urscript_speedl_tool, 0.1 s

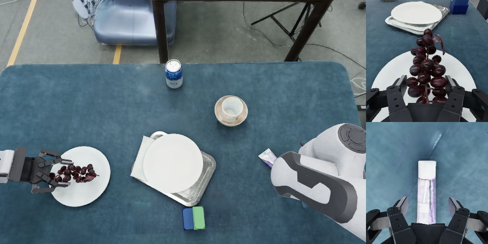R 342 811 165, -1 100 0, -78 -1 -62, 64. L -384 820 161, 81 59 1, 2 -1 -100, 57. Camera 882, -1 92 38, 100 1 0

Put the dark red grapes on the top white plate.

speedl(in_tool([0.004, -0.004, 0.108, 0.00, 0.00, 0.00]), a=5) # right
rq_move(63) # right
speedl(in_tool([-0.059, 0.006, 0.049, 0.00, 0.00, 0.00]), a=5) # left
rq_move(202) # left
